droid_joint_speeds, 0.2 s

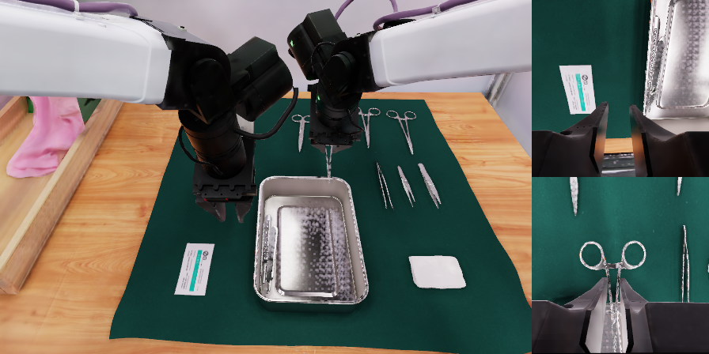R joints 32 111 81 -28 25 30, 418 -108 93, 63 -9 -77, -11 -99 3, 13. L joints -47 102 77 -51 -12 -43, 256 51 101, 32 -4 -95, -4 -100 3, 24. Camera -69 -10 494, 71 2 -70, 2 -100 -1

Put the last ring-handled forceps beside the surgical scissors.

[-0.20, 0.31, 0.44, -0.05, -0.11, -0.15, 1.00, -0.11, 0.16, 0.11, 0.06, -0.05, -0.11, 0.72]
